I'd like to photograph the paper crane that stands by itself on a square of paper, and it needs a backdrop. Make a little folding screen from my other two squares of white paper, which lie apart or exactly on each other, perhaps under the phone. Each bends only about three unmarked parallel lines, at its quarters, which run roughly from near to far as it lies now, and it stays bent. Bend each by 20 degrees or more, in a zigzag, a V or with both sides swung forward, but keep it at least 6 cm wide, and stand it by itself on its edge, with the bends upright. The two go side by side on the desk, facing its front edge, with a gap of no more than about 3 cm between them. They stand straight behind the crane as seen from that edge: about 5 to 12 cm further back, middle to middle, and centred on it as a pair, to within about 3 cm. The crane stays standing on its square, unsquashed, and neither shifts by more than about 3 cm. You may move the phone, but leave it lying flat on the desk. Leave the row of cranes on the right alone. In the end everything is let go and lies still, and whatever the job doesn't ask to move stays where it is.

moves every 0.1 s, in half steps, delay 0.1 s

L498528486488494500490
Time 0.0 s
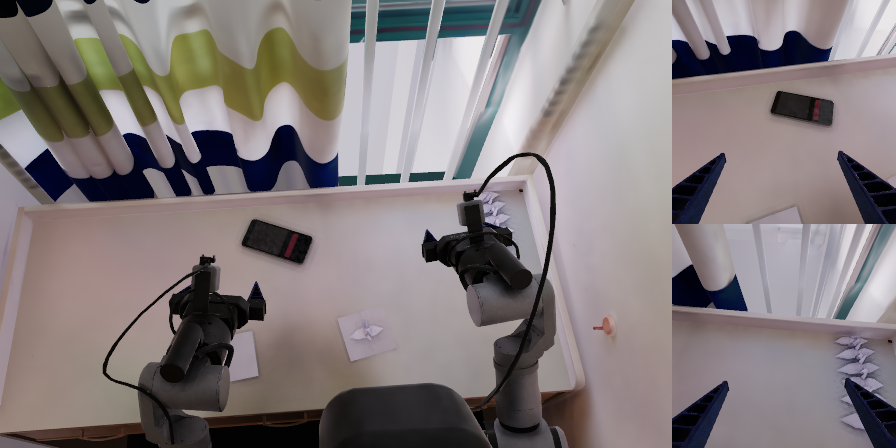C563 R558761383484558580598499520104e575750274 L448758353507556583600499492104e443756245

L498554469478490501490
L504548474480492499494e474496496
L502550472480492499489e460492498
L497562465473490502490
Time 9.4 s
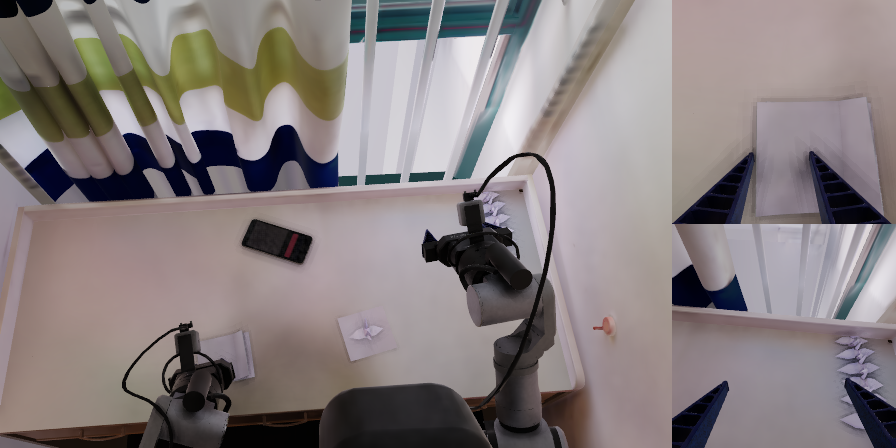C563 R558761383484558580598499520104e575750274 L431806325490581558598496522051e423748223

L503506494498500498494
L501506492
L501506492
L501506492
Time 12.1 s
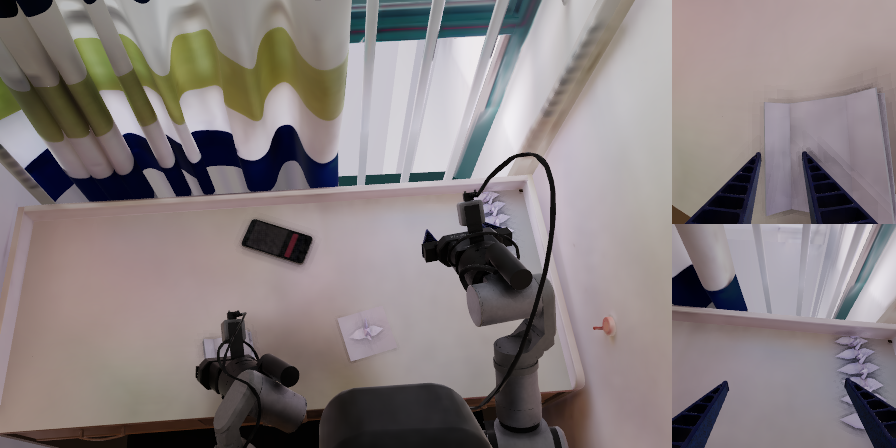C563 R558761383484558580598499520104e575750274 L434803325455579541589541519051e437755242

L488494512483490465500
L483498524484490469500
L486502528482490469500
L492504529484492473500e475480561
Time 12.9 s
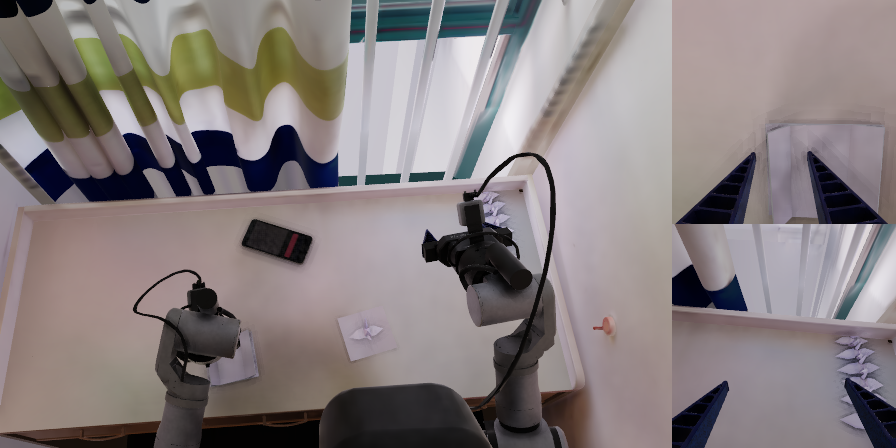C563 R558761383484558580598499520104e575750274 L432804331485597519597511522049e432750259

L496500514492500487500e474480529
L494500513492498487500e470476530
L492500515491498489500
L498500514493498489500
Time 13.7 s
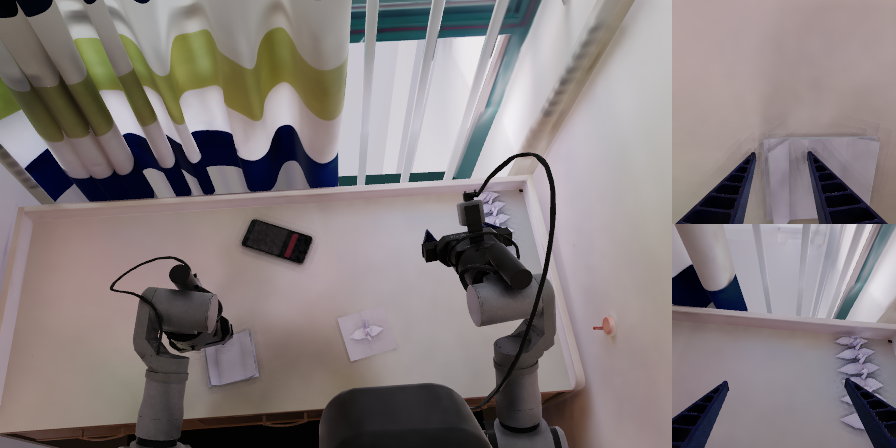C563 R558761383484558580598499520104e575750274 L431805334498600510597500522049e428746267

L499498504
L499498504
hold
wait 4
L504500501500500500480
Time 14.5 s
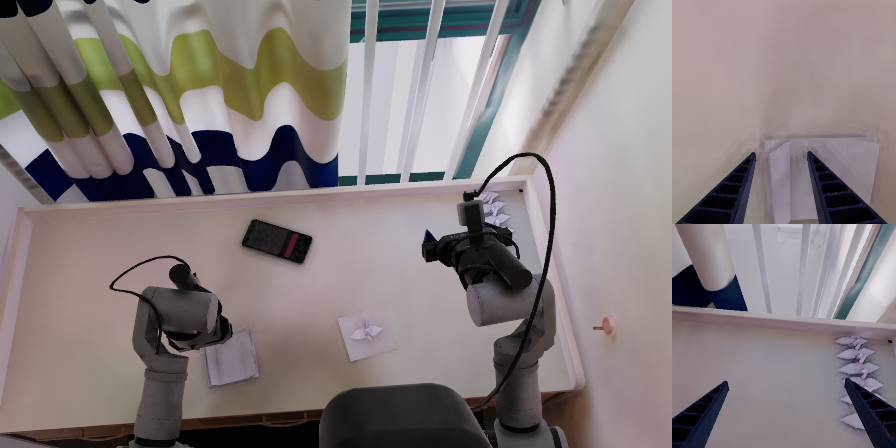C563 R558761383484558580598499520104e575750274 L431805334498599510597500522049e427745267

L506500501500500500480
L506498501500500500473
L506498501500500500483e482490501
L506494501500500500478e475486503
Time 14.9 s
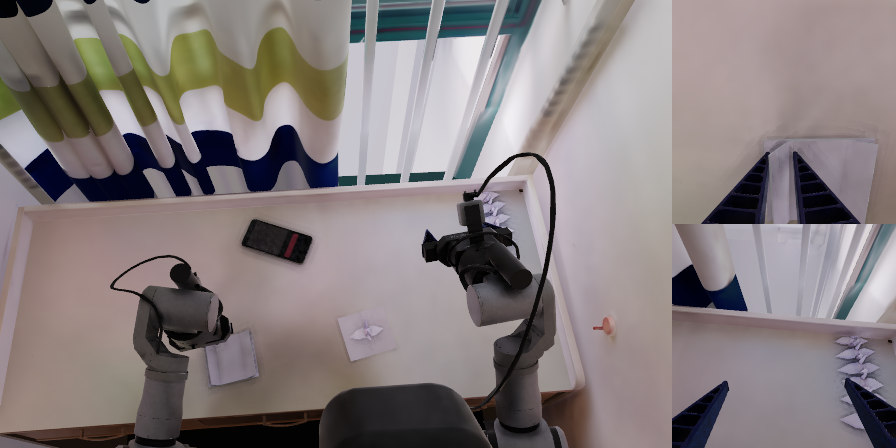C563 R558761383484558580598499520104e575750274 L432805334498599510597499523019e427745267

L498490500500502502485
L502472502512502504500
L501454506523500505500
L498454512531504506500e460496454
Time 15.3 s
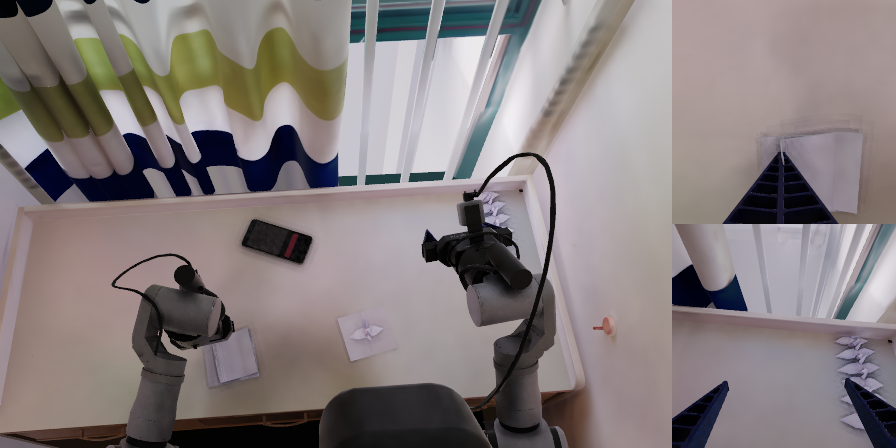C563 R558761383484558580598499520104e575750274 L433799335496598518597500522001e422744264

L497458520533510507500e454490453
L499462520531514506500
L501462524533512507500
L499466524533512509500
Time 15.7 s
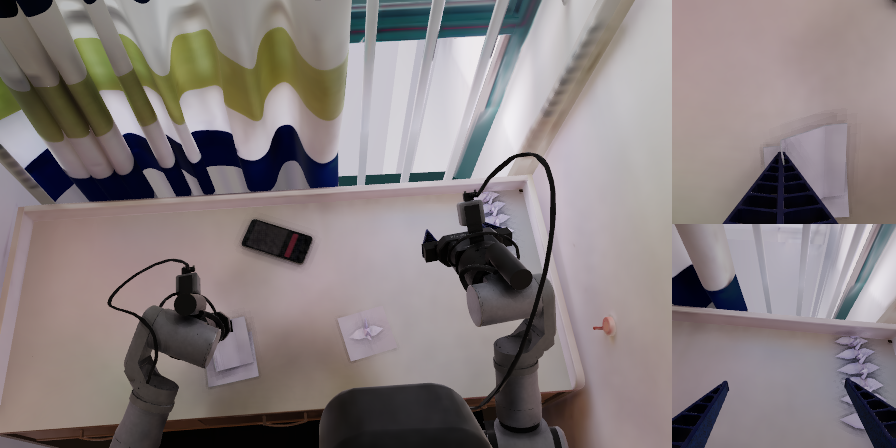C563 R558761383484558580598499520104e575750274 L432791341494590542599500515001e417743255

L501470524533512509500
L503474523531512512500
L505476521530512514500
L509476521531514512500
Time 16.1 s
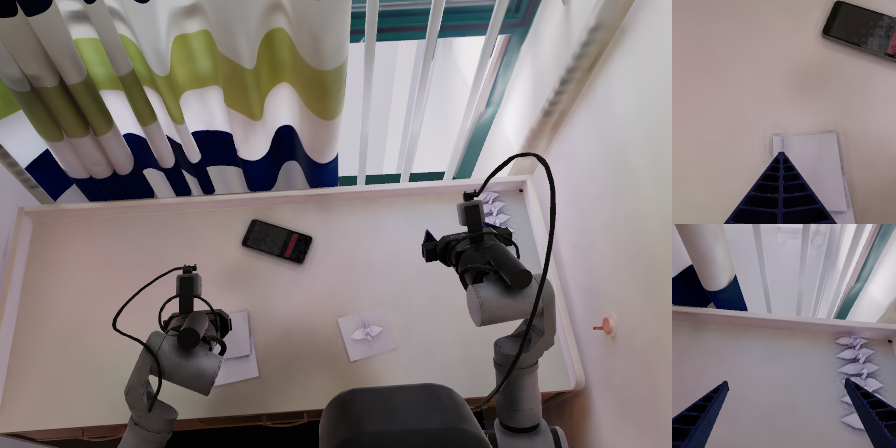C563 R558761383484558580598499520104e575750274 L432785346491579561600505508000e415744247

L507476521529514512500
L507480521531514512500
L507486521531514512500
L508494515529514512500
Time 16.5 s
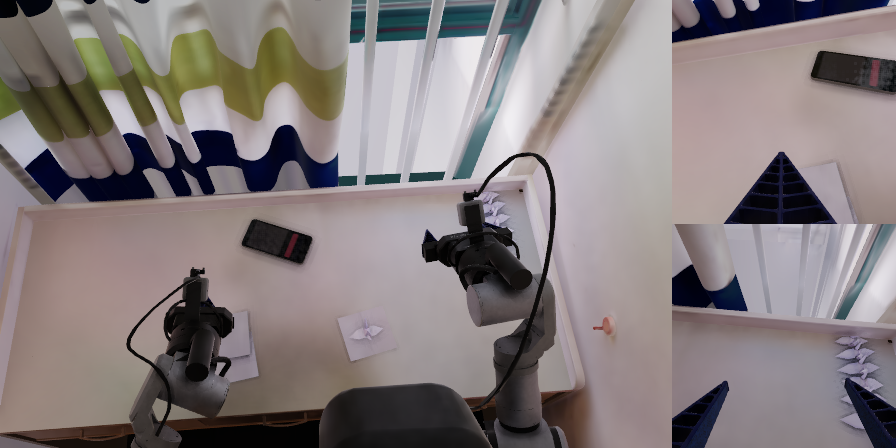C563 R558761383484558580598499520104e575750274 L433779352492561579599513500000e415745239

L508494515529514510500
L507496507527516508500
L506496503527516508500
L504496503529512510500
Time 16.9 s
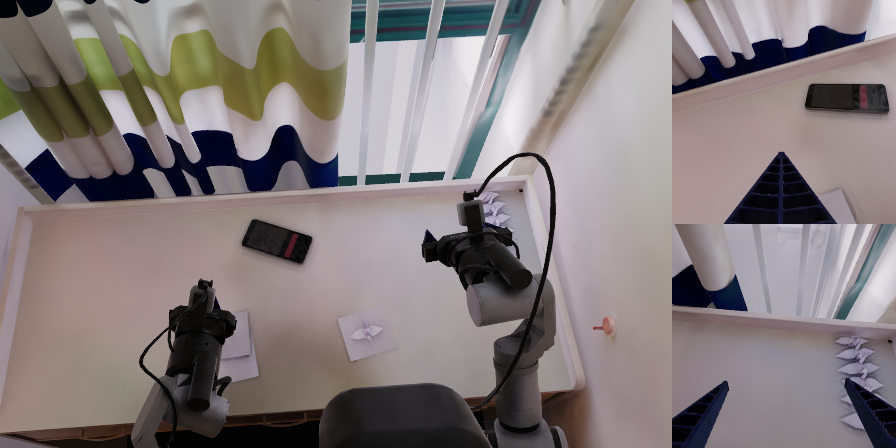C563 R558761383484558580598499520104e575750274 L436775356500539592597522491000e419746229

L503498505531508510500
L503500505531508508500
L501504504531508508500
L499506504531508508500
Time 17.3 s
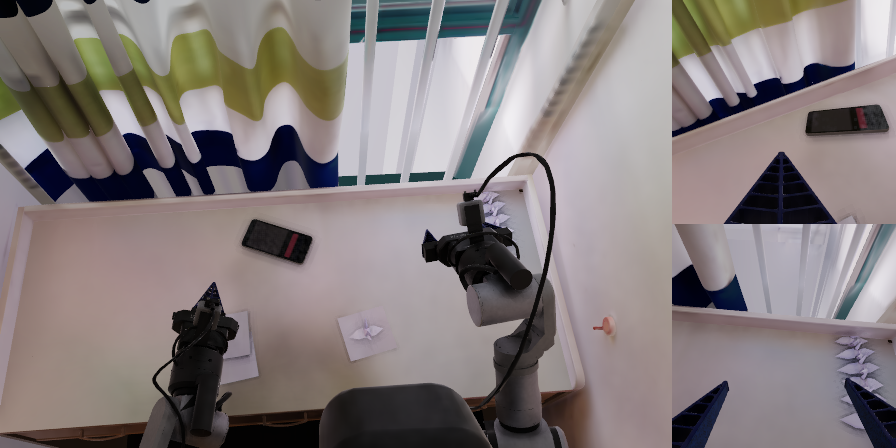C563 R558761383484558580598499520104e575750274 L438773358504518598595531490000e426749224

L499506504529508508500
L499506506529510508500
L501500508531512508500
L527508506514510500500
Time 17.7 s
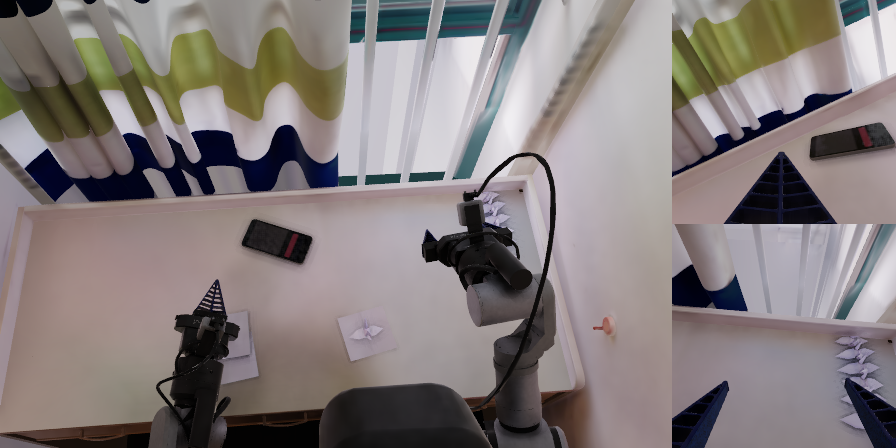C563 R558761383484558580598499520104e575750274 L439772359513494599592539490000e438754225

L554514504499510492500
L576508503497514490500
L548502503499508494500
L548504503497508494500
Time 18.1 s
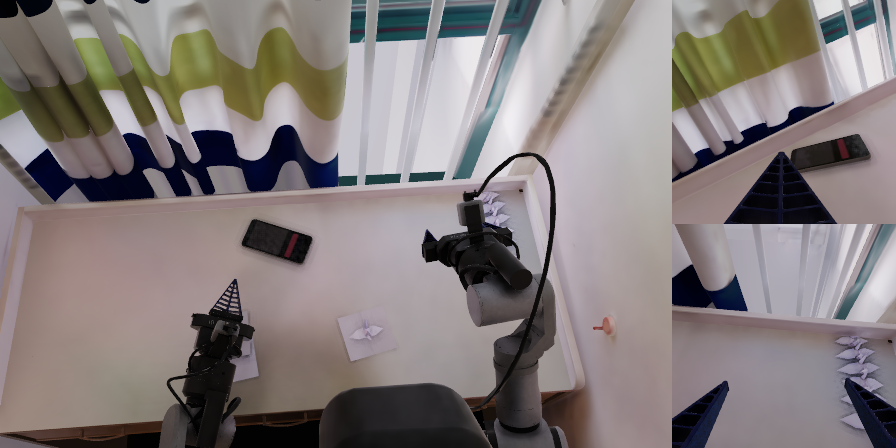C563 R558761383484558580598499520104e575750274 L450774360521491597592536484000e441755228

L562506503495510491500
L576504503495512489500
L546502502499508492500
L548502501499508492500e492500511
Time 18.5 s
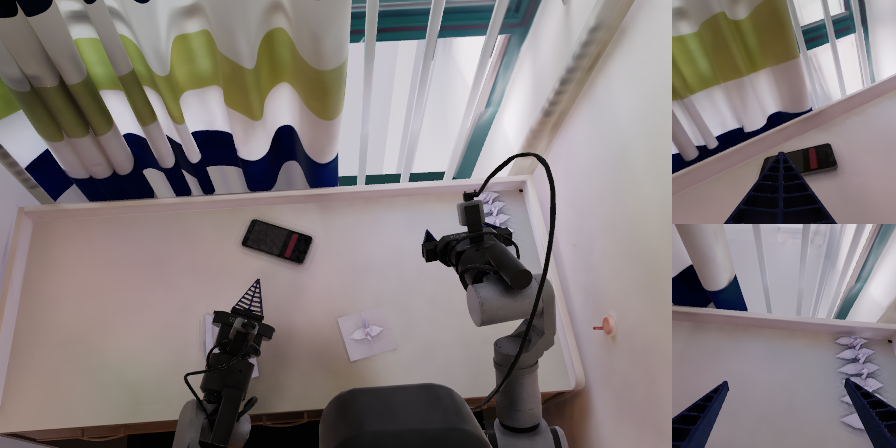C563 R558761383484558580598499520104e575750274 L462774360527492596592530476000e441755229

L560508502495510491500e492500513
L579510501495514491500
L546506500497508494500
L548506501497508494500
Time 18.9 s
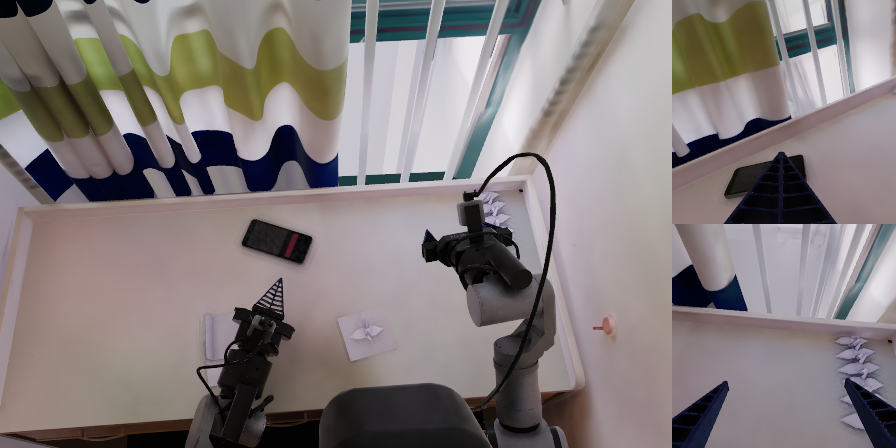C563 R558761383484558580598499520104e575750274 L474775360533492594592524469000e441756232

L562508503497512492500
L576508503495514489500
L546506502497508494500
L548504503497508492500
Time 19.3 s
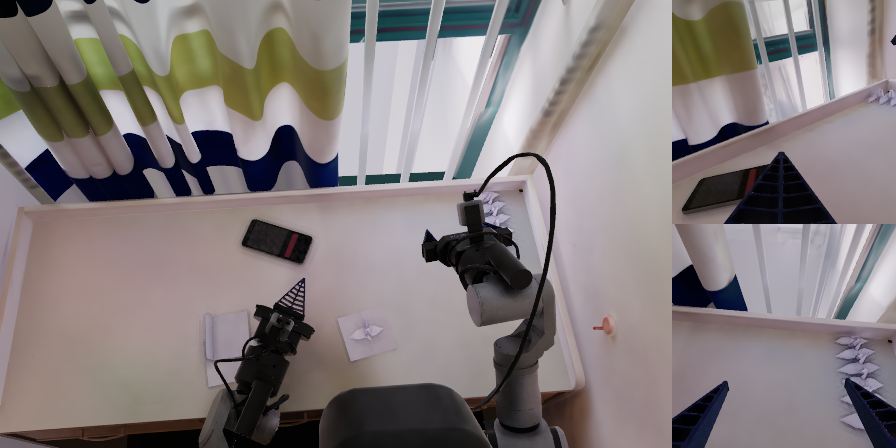C563 R558761383484558580598499520104e575750274 L485776361540492591591519462000e443756235

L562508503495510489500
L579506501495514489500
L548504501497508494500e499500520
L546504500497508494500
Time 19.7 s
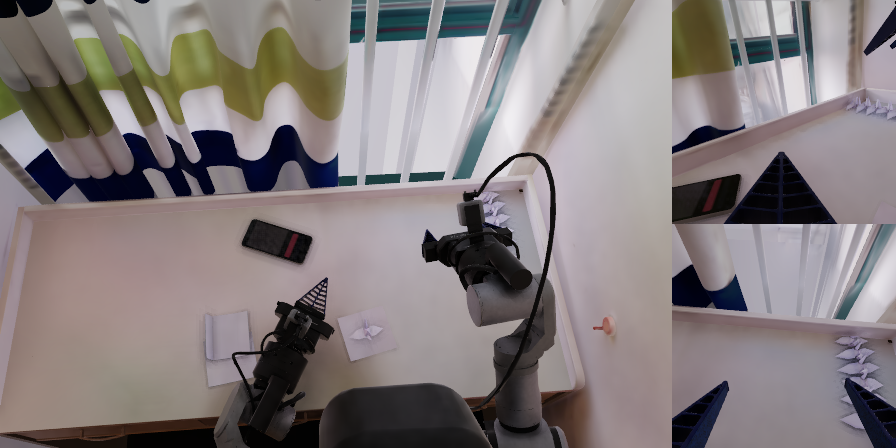C563 R558761383484558580598499520104e575750274 L496777361545492589589513456000e445757239

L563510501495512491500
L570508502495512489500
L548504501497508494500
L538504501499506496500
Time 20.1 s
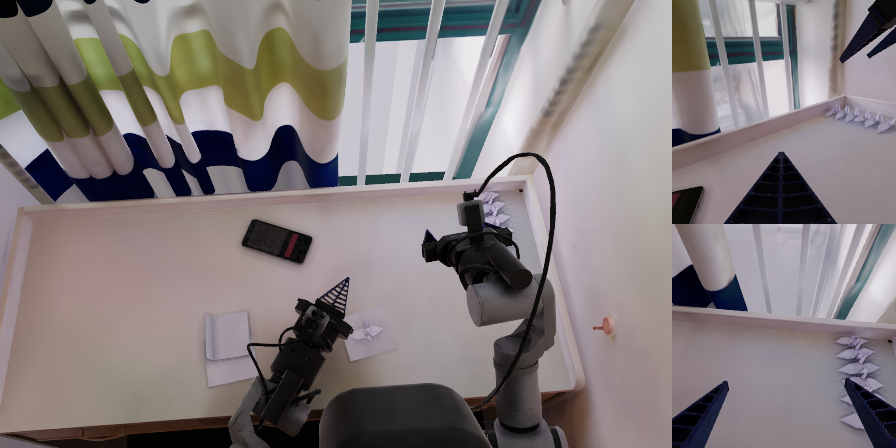C563 R558761383484558580598499520104e575750274 L508778361551491585586506449000e447757244

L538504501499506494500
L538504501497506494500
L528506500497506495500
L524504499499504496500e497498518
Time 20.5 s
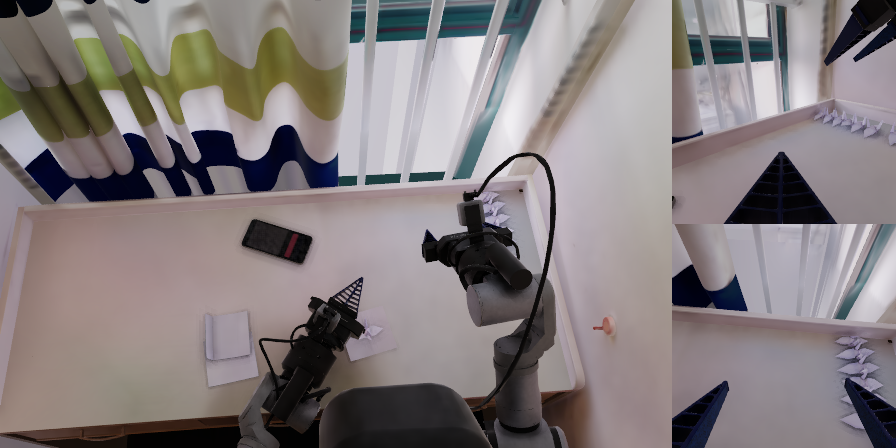C563 R558761383484558580598499520104e575750274 L514779362554490583584503446000e449757247

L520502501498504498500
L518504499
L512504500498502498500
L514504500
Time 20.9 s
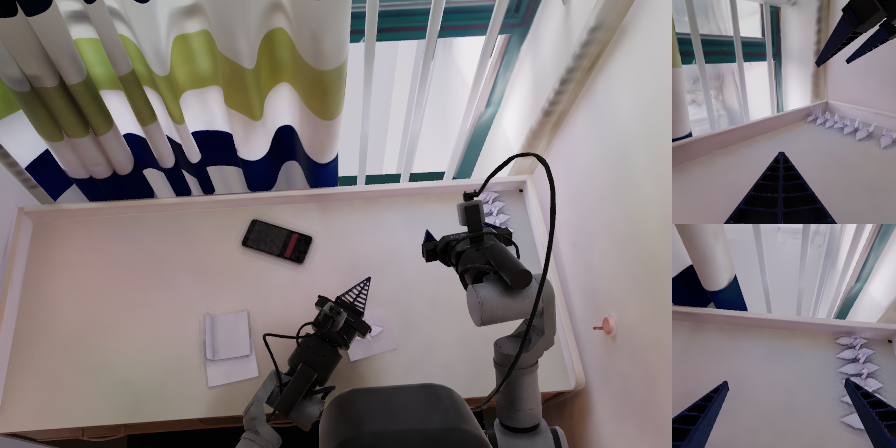C563 R558761383484558580598499520104e575750274 L517779362556490582583502444000e449756250

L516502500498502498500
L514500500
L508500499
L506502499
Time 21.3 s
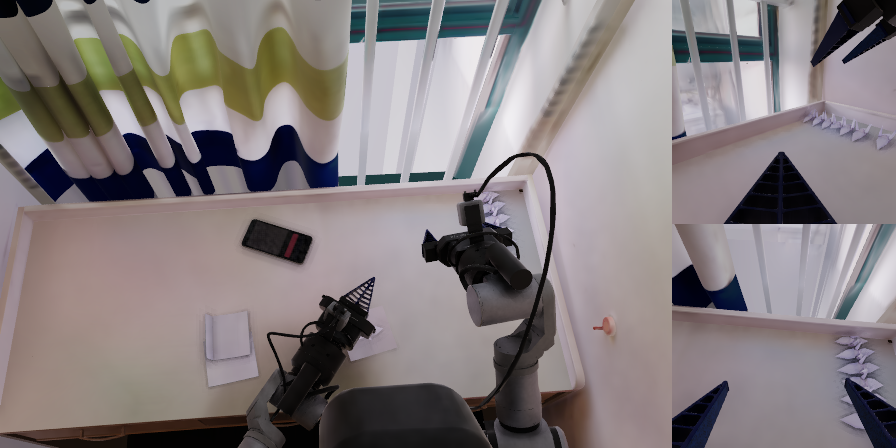C563 R558761383484558580598499520104e575750274 L519779362557490582582501443000e450756251

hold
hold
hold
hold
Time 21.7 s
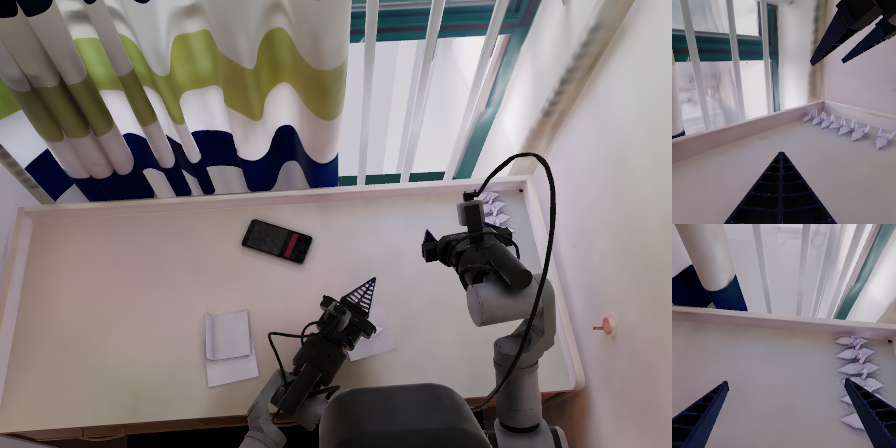C563 R558761383484558580598499520104e575750274 L520780362557490582582500443000e450757250

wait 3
L473506492488494502514
L445512486473488506507
L430510480469484508512
L430504482471484508507
L432506480471484506506
